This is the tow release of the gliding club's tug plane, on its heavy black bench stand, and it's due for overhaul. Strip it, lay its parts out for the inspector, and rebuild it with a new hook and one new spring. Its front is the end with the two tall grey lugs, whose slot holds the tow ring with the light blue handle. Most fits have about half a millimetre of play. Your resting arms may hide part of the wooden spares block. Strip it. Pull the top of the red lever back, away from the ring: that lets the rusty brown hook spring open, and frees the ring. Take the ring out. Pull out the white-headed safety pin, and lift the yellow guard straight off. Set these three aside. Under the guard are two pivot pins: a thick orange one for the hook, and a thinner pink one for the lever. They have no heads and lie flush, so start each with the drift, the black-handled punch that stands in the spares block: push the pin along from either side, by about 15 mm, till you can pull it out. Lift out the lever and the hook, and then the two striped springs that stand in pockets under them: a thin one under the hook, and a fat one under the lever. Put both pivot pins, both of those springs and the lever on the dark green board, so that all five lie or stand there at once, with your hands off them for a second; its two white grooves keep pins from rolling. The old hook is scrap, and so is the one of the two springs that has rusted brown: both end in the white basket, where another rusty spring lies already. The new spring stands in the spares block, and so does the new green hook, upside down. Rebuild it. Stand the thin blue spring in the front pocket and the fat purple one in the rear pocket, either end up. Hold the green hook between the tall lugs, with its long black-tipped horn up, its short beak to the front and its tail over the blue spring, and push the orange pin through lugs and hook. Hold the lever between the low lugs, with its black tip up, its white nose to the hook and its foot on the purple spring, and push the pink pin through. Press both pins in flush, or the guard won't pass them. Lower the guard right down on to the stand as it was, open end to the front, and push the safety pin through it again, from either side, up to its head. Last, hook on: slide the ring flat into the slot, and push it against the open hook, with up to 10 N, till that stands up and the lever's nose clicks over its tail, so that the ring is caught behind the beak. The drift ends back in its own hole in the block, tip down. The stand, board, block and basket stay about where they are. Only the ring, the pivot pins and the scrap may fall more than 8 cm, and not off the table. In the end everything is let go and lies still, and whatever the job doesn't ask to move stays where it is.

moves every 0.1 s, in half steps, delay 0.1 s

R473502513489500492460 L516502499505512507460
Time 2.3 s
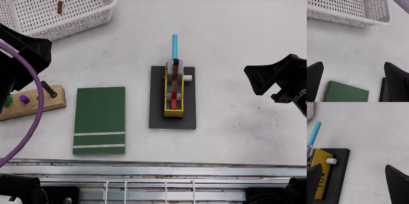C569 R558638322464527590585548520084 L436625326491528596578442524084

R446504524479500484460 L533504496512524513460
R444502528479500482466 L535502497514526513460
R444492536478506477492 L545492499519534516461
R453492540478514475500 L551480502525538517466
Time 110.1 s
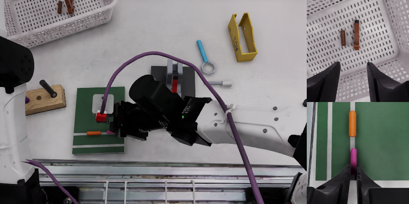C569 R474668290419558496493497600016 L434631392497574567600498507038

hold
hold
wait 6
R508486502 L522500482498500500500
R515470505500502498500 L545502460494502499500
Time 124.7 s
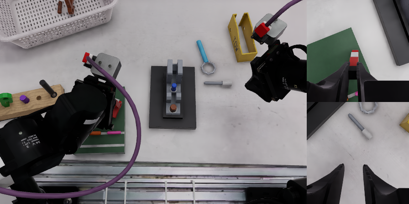C569 R552642315450572548568498574026 L476650307529552580595494469012

hold
hold
L500504498
L500504498
L500504498
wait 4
L500510500496500501490
L500518500
L500518498
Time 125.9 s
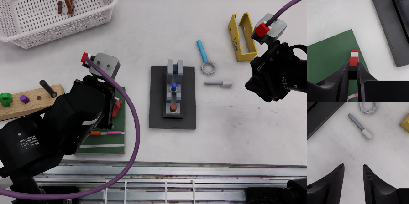C569 R552642315450572548568498574026 L475650308529551581595494469012

L502514498
L504506501
L505502503
L504502501498500500527
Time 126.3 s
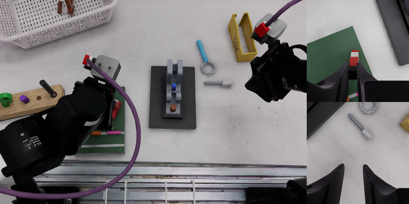C569 R552642315450572548568498574026 L475652307529552580595495469012

L504502501498500500527
L504500501498500500525
hold
L504496501
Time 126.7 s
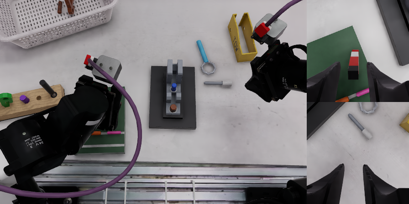C569 R552642315450572548568498574026 L475653307528553580595496469038

L504496501
L504494501
L506468499
L508440500
L523414498494496499500
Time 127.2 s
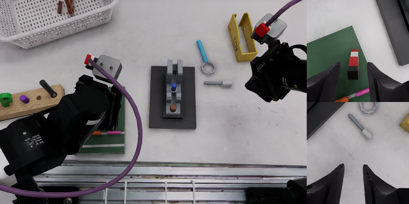C569 R552642315450572548568498574026 L476651308529553580595495469038

L531408496489492502500
L551426492478486510492
L562446488468480516492
L564480486464474517494
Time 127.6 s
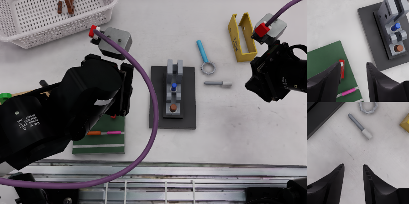C569 R552642315450572548568498574026 L486634310529554579595490471034

L558504485464470519500
L533520480470472518500
L528538481474474517500
L528548483476474516500
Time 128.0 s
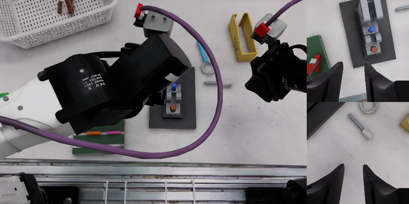C569 R552642315450572548568498574026 L500633310519568570598490483031

L531552488481476515500
L533562490483478513500
L524562491485482511500
L520556490488486508500
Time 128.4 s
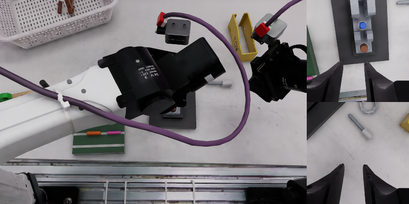C569 R552642315450572548568498574026 L507642309509576564600494494031

L516538491491490506500
L512532490493492505500
L510526492495496503500
L506524491495498503500
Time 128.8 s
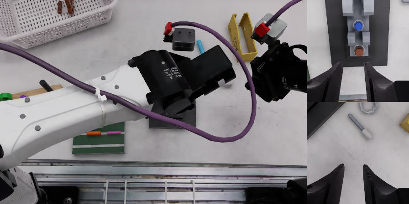C569 R552642315450572548568498574026 L510650309504579561600496500031

L506524491
L504524491497498504500
L502526490497498505500
L500528490496500507500
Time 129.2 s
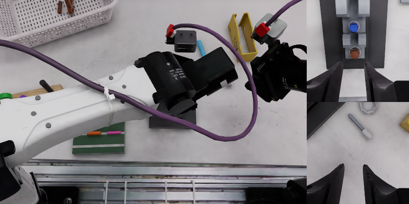C569 R552642315450572548568498574026 L512652310504580560600494501031

L498528487496500507500
L498524487497500505500
L496518487497500505500
L494516487496502507500
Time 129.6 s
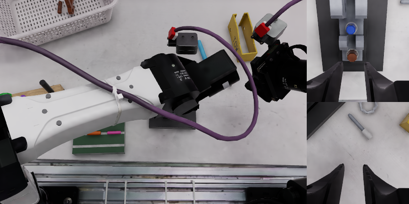C569 R552642315450572548568498574026 L513655310503580560600494503031

L491516486496502507500
L491514486496502507500
L491512486498502508500
L489512485498502508500
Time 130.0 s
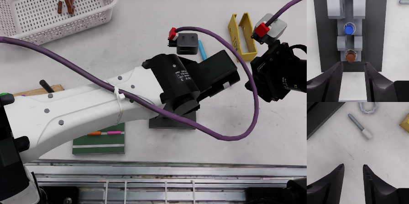C569 R552642315450572548568498574026 L514655310503580559600494503031

L488512487498502508500
L487512491498500508500
L487506495499500506500
L490504498
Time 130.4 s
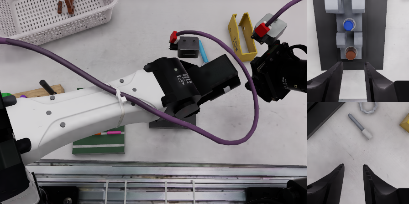C569 R552642315450572548568498574026 L514656309503581559600495502031

L492502498
L494500501
L496500501
hold
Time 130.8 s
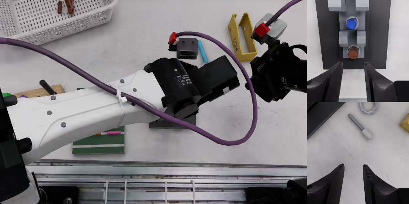C569 R552642315450572548568498574026 L513657308502581558600497502031

hold
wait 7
L499514504
L499528506
L500530508
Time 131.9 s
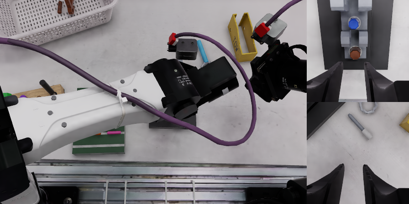C569 R552642315450572548568498574026 L512658308500581558600498502031

L508526512
L514524513
L512526513
L510522510500498498500
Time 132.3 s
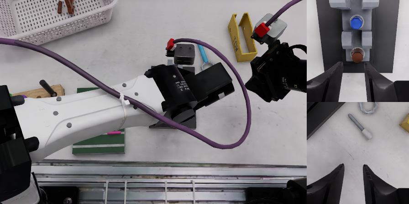C569 R552642315450572548568498574026 L511662308500581558600499502031

L510520512
L510518512
L510518512
L510518512
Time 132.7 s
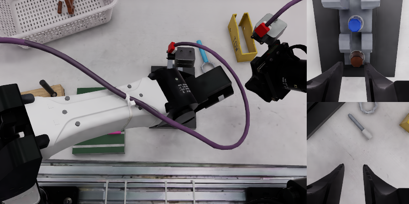C569 R552642315450572548568498574026 L511665308500582558600499501031

L508516512
L508512512
L506506511
L506504511
